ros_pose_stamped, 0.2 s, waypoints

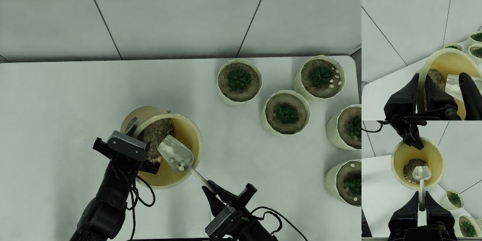R 299 -97 318, 72 52 -46, 67 -69 28, 11. L 434 57 345, 76 -27 -59, -45 -88 -18, 11. Camera 327 -33 1146, 16 -1 -99, -8 -100 0
right_pose: {position: {x: 0.2987, y: -0.0970, z: 0.3178}, orientation: {x: -0.759, y: -0.389, z: -0.516, w: 0.079}}
right_gripper: {position: 0.0111}
left_pose: {position: {x: 0.4341, y: 0.0569, z: 0.3448}, orientation: {x: 0.858, y: -0.247, z: 0.451, w: 0.026}}
left_gripper: {position: 0.0113}

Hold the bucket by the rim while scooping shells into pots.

right_pose: {position: {x: 0.2916, y: -0.1044, z: 0.3234}, orientation: {x: -0.780, y: -0.388, z: -0.484, w: 0.079}}
right_gripper: {position: 0.0000}
left_pose: {position: {x: 0.4460, y: 0.0607, z: 0.3127}, orientation: {x: 0.871, y: -0.242, z: 0.422, w: 0.067}}
left_gripper: {position: 0.0000}
